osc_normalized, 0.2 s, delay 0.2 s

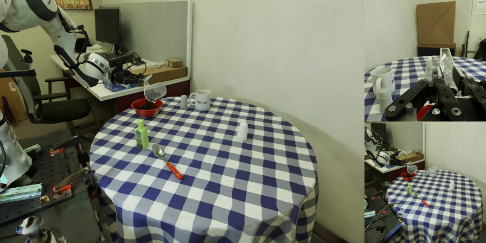R 565 257 181, 42 -91 2, -91 -42 -2, 23. Camera 183 -642 468, 49 73 -47, 83 -56 0

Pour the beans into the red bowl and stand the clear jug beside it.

[-0.008, 0.011, -0.007, -0.027, -0.016, 0.000, 1.00]
